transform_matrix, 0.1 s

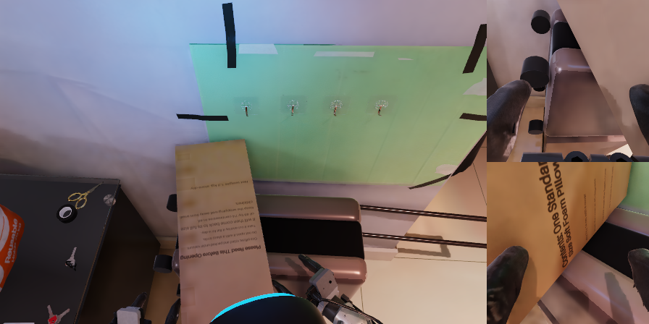R 222 -113 124, 86 48 -19, 46 -88 -14, 79. L 243 186 119, 81 -45 -37, -42 -89 16, 79. Camera 3 4 946, 55 -9 -83, -26 -96 -6
right matrix: 0.235 0.460 0.856 0.222 -0.029 -0.877 0.479 -0.113 0.972 -0.137 -0.193 0.124; gripper: 0.079
left matrix: 0.406 -0.418 0.812 0.243 -0.026 -0.894 -0.447 0.186 0.913 0.160 -0.374 0.119; gripper: 0.079

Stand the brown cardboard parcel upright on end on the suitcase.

right matrix: 0.229 0.456 0.860 0.226 -0.030 -0.880 0.474 -0.112 0.973 -0.134 -0.188 0.126
left matrix: 0.399 -0.424 0.813 0.258 -0.040 -0.894 -0.446 0.168 0.916 0.146 -0.374 0.121
